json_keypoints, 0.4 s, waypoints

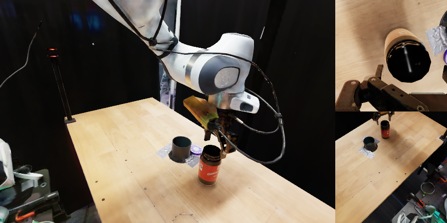R 682 -41 131, 2 1 -100, 25 97 2, 84. Camera 307 -316 487, 49 74 -46, 84 -54 4
{"arm": {"points": [680.1, -42.6, 250.8, 669.6, -91.2, 129.9, 695.0, 9.4, 131.7]}}

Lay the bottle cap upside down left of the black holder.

{"arm": {"points": [731.9, 27.2, 270.4, 719.4, -21.9, 149.9, 745.0, 78.7, 150.9]}}
